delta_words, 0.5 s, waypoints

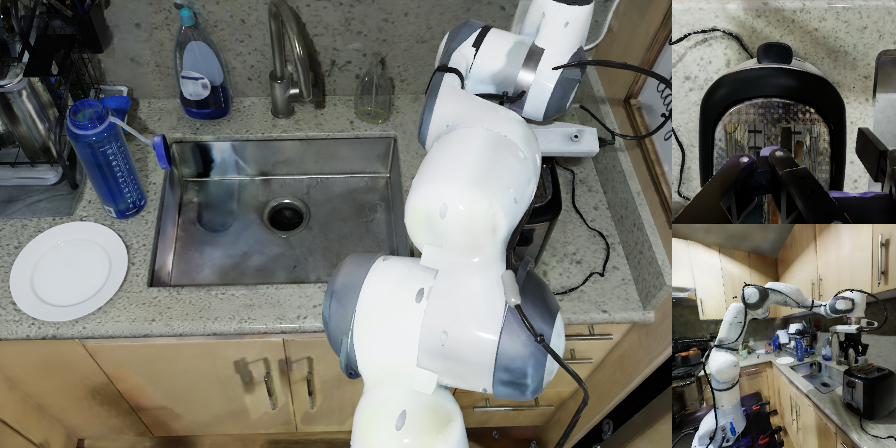R 291 849 671, -1 100 -8, -100 -1 -1, 48. Camera 1096, 0 83 56, 100 0 0

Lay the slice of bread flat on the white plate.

R right 11 up 9 away 61 tipaway 4 cw 1 tipright 1 close 1
